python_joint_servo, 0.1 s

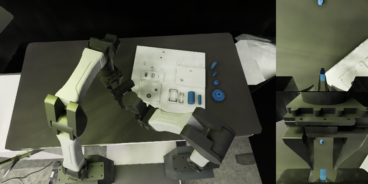R joints 50 97 41 34 15 5, 322 63 82, 79 52 -34, 55 -84 0, 9. L joints -24 119 112 -81 -3 -56, 337 72 130, 5 4 -100, 54 -84 0, 34. Camera -20 -8 877, 40 -2 -92, -9 -100 -1
right.servo_j([0.865, 1.689, 0.723, 0.601, 0.264, 0.095])
right.gripper.move(0.009)
left.servo_j([-0.415, 2.070, 1.951, -1.421, -0.055, -0.982])
left.gripper.move(0.034)

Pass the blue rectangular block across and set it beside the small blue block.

right.gripper.move(0.000)
left.servo_j([-0.412, 2.068, 1.928, -1.398, -0.056, -0.981])
